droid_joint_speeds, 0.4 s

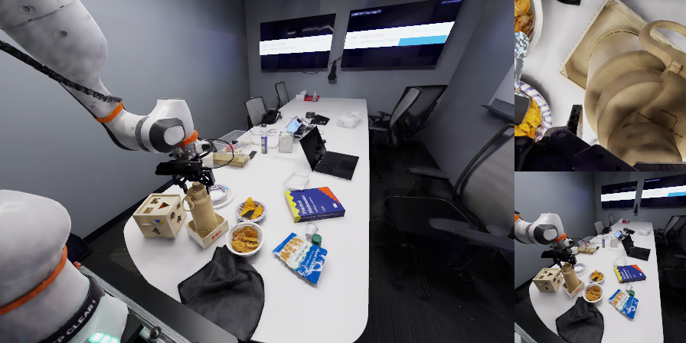R joints 21 0 -15 -153 0 154 -15, 418 43 220, 0 0 -100, -35 94 0, 87. Camera 32 -413 641, 76 38 -52, 42 -91 -5

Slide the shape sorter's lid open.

[-0.03, -0.37, 0.02, 0.02, -0.17, -0.38, 0.10, 0.00]
